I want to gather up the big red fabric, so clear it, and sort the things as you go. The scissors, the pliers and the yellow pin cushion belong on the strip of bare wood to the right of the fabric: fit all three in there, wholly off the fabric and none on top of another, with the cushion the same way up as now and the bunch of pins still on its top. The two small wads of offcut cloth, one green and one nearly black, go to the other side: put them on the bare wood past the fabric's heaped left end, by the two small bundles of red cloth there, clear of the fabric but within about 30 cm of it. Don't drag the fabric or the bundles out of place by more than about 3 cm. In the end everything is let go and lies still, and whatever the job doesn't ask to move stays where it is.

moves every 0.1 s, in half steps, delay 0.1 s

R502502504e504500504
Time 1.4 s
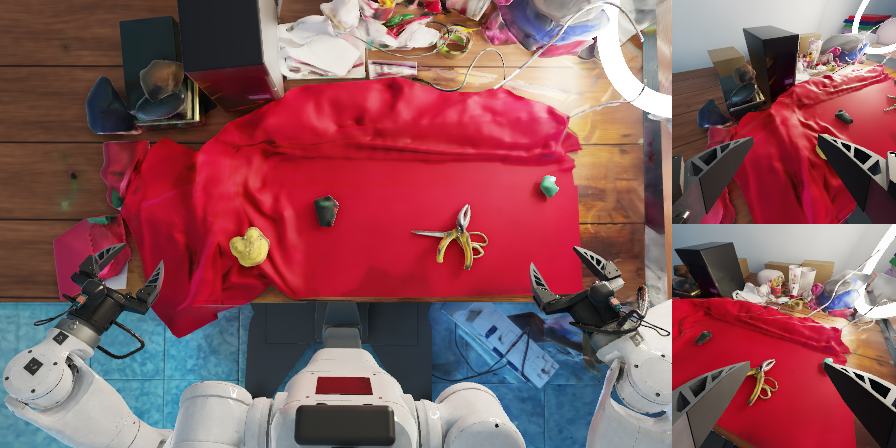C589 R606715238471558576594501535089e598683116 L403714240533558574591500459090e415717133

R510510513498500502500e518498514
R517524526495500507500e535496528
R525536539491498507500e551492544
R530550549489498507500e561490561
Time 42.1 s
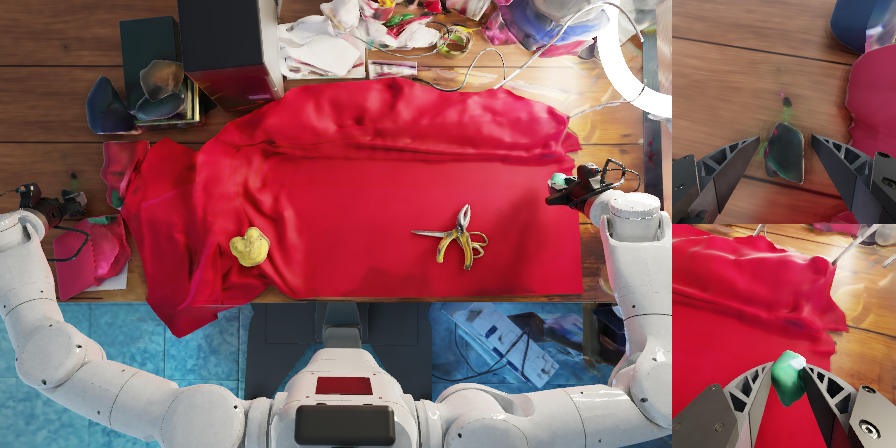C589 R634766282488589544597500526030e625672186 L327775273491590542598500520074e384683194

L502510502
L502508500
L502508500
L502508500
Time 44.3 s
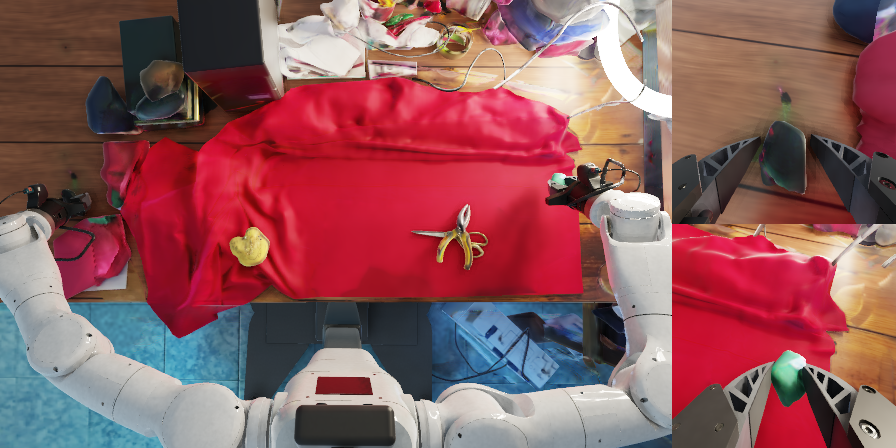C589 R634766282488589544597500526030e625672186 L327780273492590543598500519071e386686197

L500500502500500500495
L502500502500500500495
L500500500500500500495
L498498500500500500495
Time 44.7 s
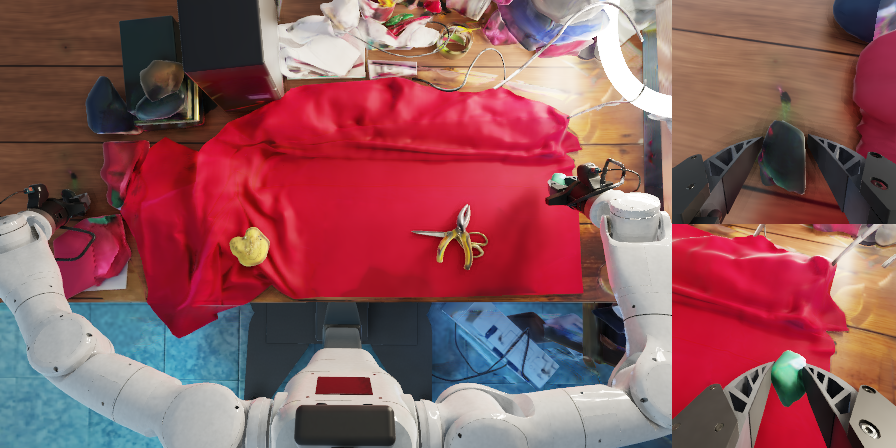C589 R634766282488589544597500526030e625672186 L327780273492590543598500519064e386686197

L498500500500500500495
L502500502500500500495
L500500500500500500495
L500500500500500500495
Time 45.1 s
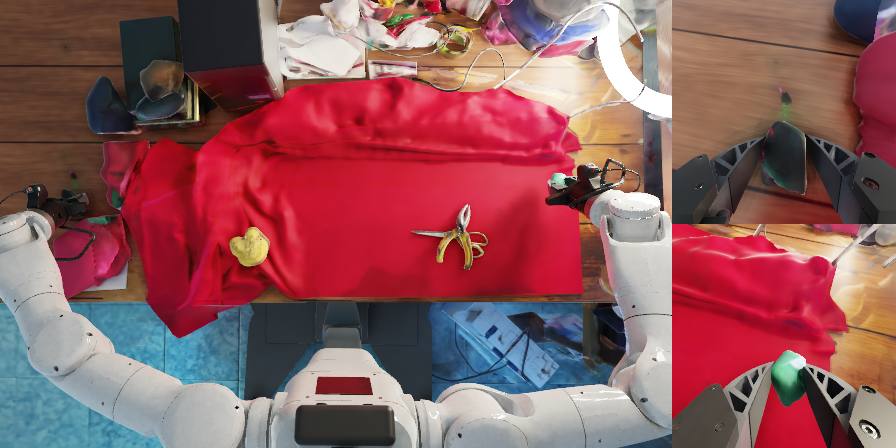C589 R634766282488589544597500526030e625672186 L327780273492590543598500519057e386686197

L498500500500500500495
L500500500500500500495
L500500500500500500495
L500500500500500500495
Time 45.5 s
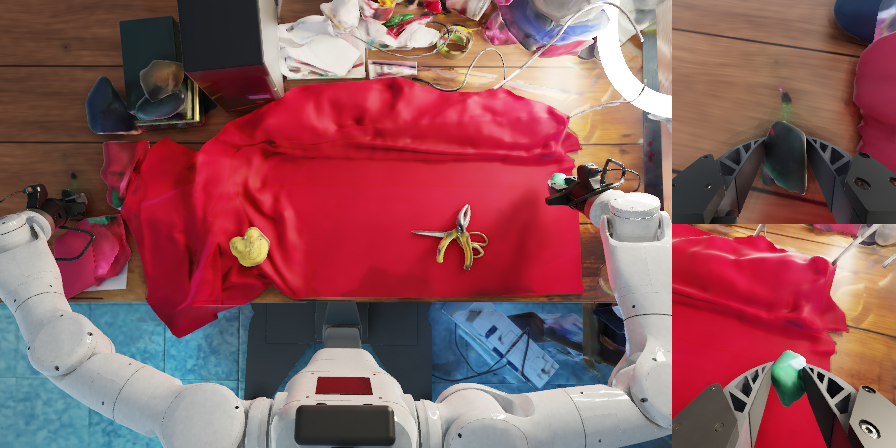C589 R634766282488589544597500526029e625672186 L327780273492590543598499519050e386687197

L500500500500500500495
L500500500500500500495
L500500500500500500495
L500500500500500500495
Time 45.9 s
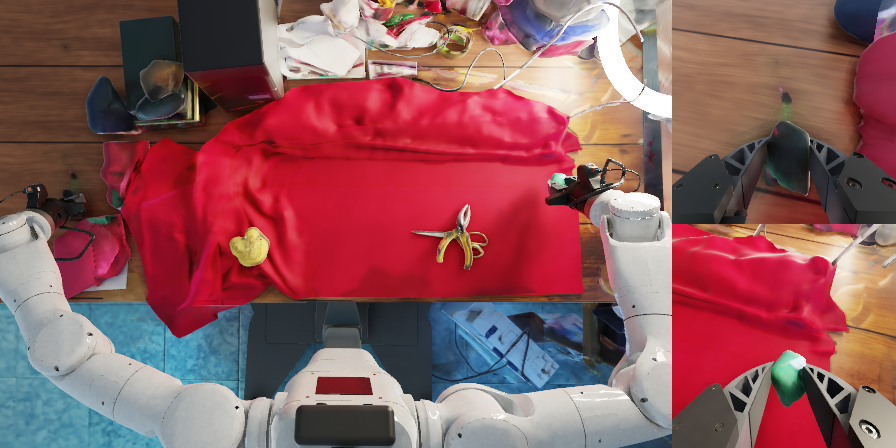C589 R634766282488589544597500526029e625672186 L327780273492590543598500519043e386687197

L500500500500500500495
L500500500500500500495
L500500500500500500495
L500500500500500500495
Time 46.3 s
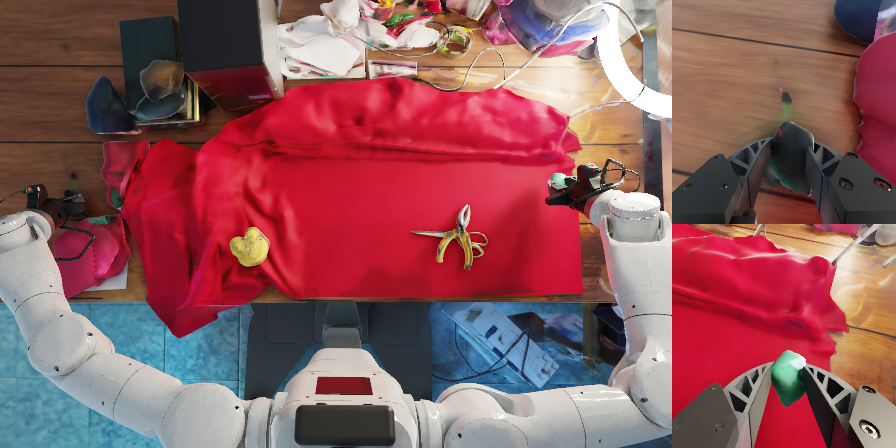C589 R634766282488589544597500526029e625672186 L327780273492590543598500519036e386687197

L500500500500500500495
L500500500500500500495
L500500500500500500495
L500500500500500500495
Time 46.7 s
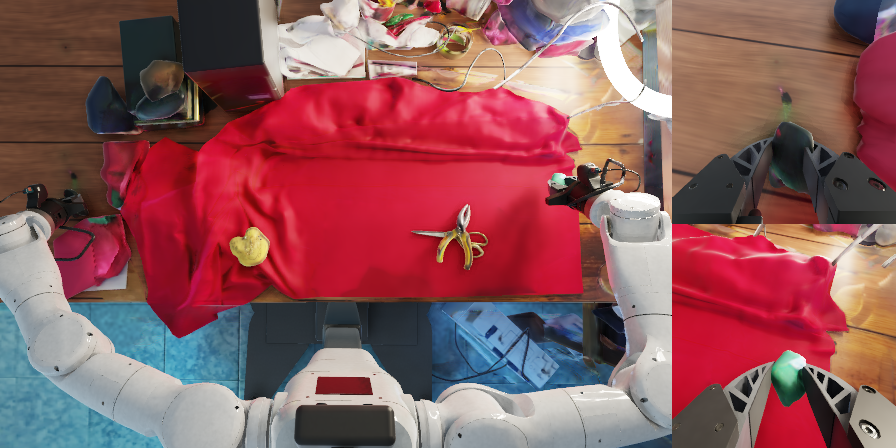C589 R634766282488589544597500526029e625672186 L327780273492590543598500519032e386687197

L500500500500500500495
L500500500500500500495
L500500500500500500495
L500500500500500500508
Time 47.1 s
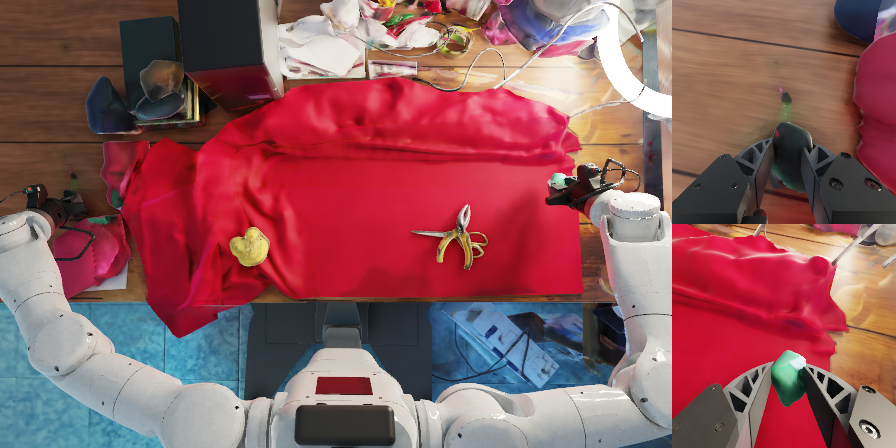C589 R634766282488589544597500526029e625672186 L327780273492590543598500519028e386687197

hold
hold
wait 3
L500488500
L500476500
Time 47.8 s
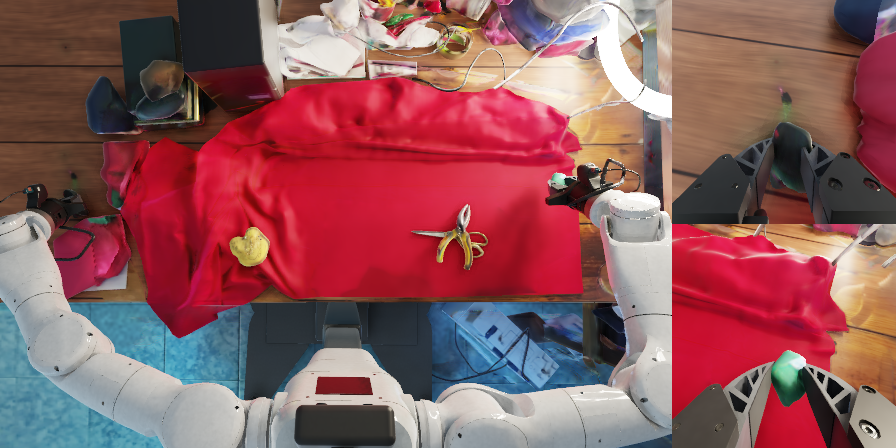C589 R634766282488589544597500526029e625672186 L327780273492590543598499519028e386686197

L498474502
L501476510500496500500
L506478517500492500500
L508478519502494500500
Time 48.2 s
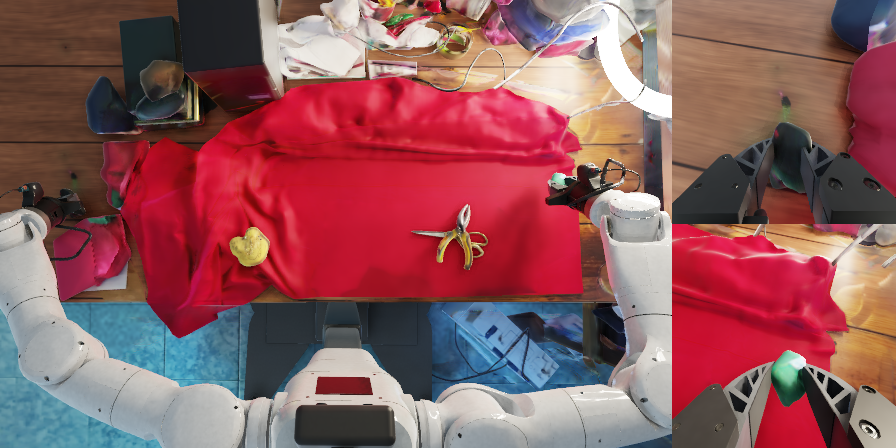C589 R634766282488589544597500526029e625672186 L327776274491590542598500521028e385683195

L510488519502494500500
L506496517502492500500
L510500519502494498500
L510502517502494498500
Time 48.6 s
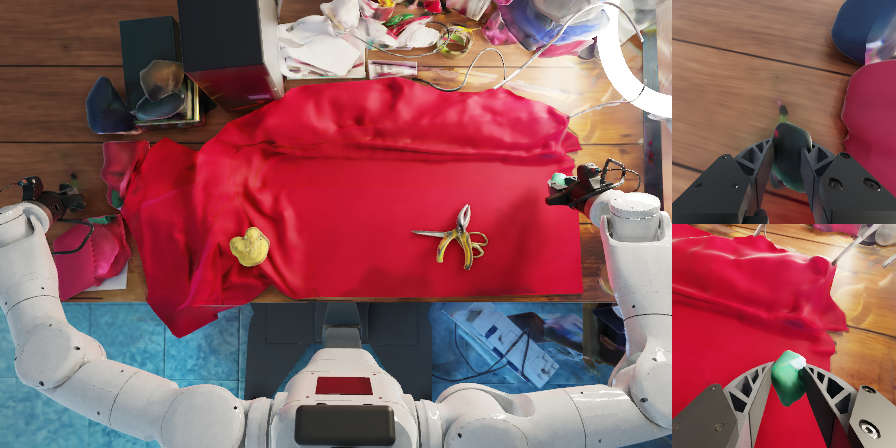C589 R634766282488589544597500526029e625672186 L328774277489590542597500526028e384682195

L508502515
L507506511500496500500
L505508507
L505510506
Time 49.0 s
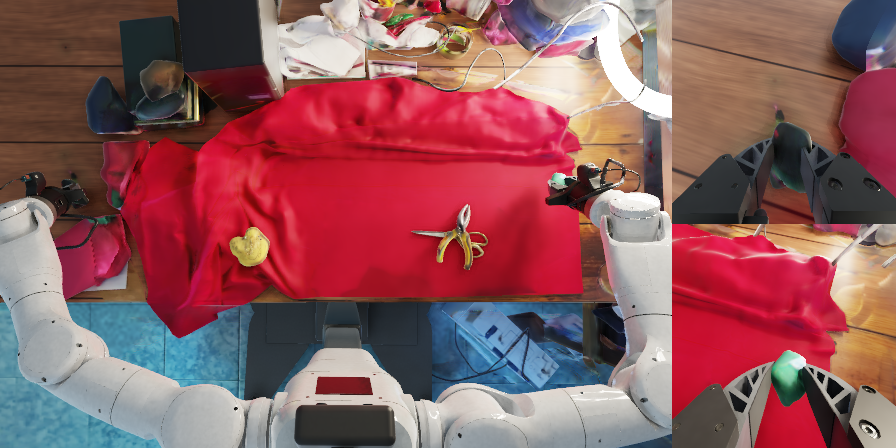C589 R634766282488589544597500526029e625672186 L329775279487590541596500529028e385683196

L504510504502498498500
L504510504
L502508504
L502506504500498500500
